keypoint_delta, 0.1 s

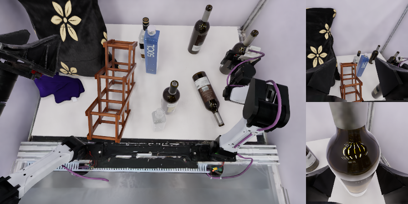R 415 698 490, 28 2 96, 96 1 -28, 84. L -239 283 243, 30 -19 94, 92 -21 -34, 84. Camera 830, 0 94 33, 100 0 0

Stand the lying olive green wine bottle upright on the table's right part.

R485507442490533498500529500 L500500500
